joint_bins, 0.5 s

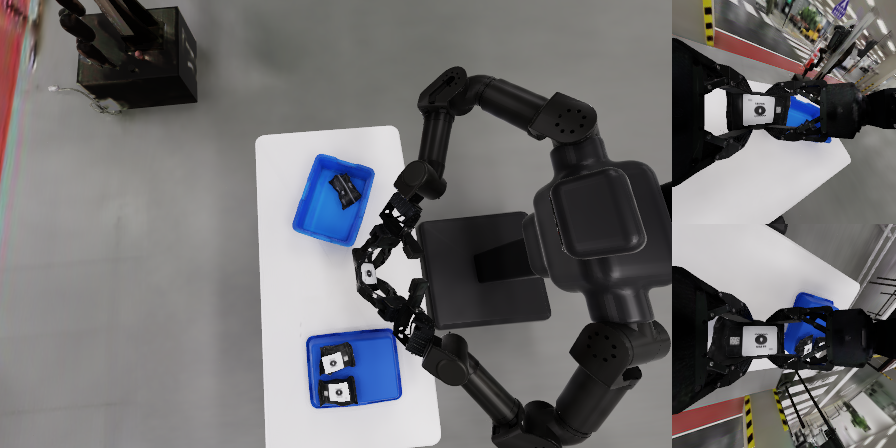R joints -57 -49 79 -123 -10 41 18, 461 -2 215, 47 56 -69, 82 2 57, 63. L joints -26 49 -45 -120 -9 25 -39, 458 44 216, 44 -64 -63, -82 0 -57, 64. Camera 559 103 1282, -2 -23 -97, -100 8 0

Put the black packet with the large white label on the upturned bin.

128 127 128 127 128 126 127 223 129 128 127 128 128 128 129 60
